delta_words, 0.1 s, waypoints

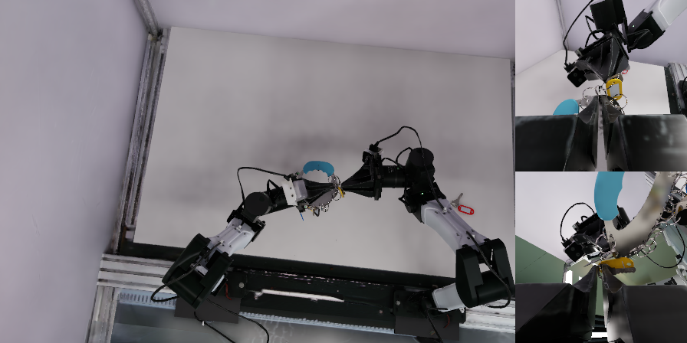R 222 1147 240, -99 10 5, 5 83 -56, 2. L 174 1153 236, 95 -19 26, 26 -2 -97, 2. Camera 1369, 0 97 23, 100 0 0

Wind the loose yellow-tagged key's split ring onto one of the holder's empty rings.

R right 2 down 1 away 1 tipaway 1 close 2 L right 3 near 4 cw 1 close 2
